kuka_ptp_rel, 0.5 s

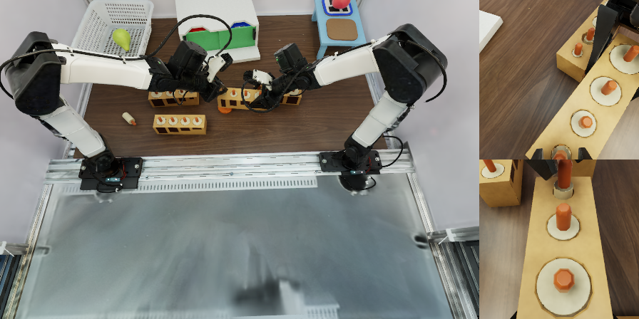R joints 42 93 42 2 -31 -28, 227 -85 66, 7 75 -66, 99 -12 -3, 52. L joints -58 94 56 -5 0 1, 239 23 117, 39 -62 -68, -85 -53 -1, 24. Camera -291 -23 746, 39 -1 -92, -3 -100 0

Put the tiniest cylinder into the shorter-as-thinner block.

R: GRIP(11.4)
L: PTP_REL {A1 0.02, A2 -0.08, A3 -0.16, A4 -0.01, A5 0.01, A6 0.01}
L: GRIP(23.7)
